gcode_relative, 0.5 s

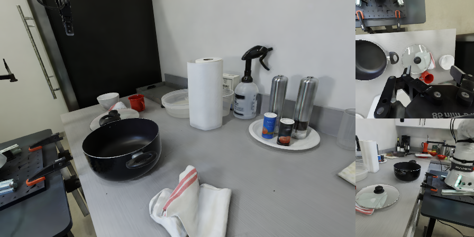R 364 112 424, -8 28 -96, 11 95 27, 88. Camera 250 -668 387, 51 74 -43, 79 -60 -9

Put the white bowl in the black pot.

G91 G1 X18.2 Y45.4 Z-50.8 A-1.2 B-0.9 C-3.1 S78.6
